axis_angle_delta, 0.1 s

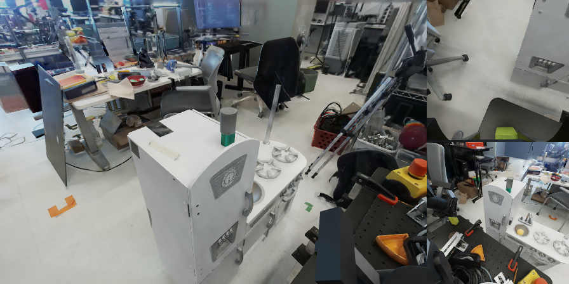R 196 276 609, 60 24 -77, 34 -94 -3, 50. Camera 232 460 997, 59 -57 -57, -69 -72 1

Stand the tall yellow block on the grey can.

position: -0.1 -1.0 -1.8; rotation: -0.86 0.49 -0.15 3.6; gripper: 1.0
